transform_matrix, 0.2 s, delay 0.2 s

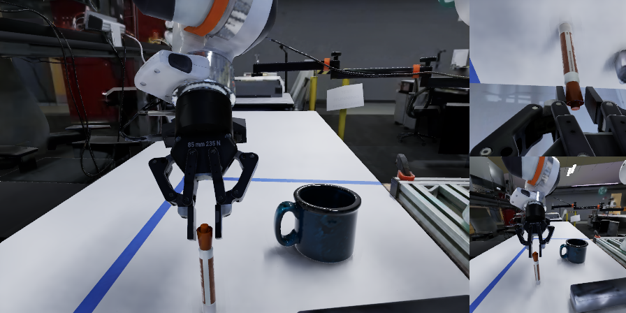R 440 134 114, -10 60 -79, -99 -11 3, 27. Camera 367 433 293, 12 -95 -29, -99 -11 -2
matrix: 0.070 -0.993 -0.096 0.440 -0.790 -0.114 0.602 0.134 -0.609 0.034 -0.793 0.114; gripper: 0.027

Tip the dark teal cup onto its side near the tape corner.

matrix: 0.058 -0.993 -0.099 0.442 -0.797 -0.105 0.595 0.134 -0.602 0.044 -0.798 0.113; gripper: 0.052
